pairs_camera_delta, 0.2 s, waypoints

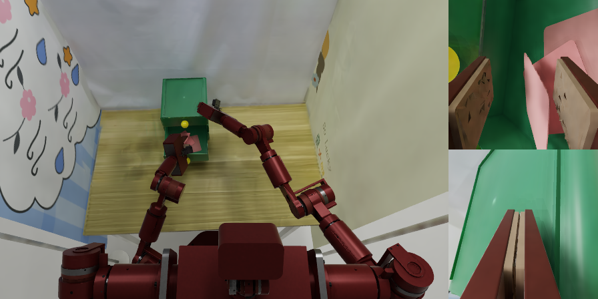R -91 -172 1249, -63 -45 64, 62 21 76, 0. L -157 -30 1268, 23 -49 84, 15 87 46, 30. Camera 1313, 1 -40 -92

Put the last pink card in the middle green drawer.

R: position x=+0 y=+0 z=+0 rotation rx=-0.1 ry=+0.0 rz=+0.0 | L: position x=-6 y=+15 z=-45 rotation rx=-0.3 ry=+0.1 rz=+0.1 grip=-30
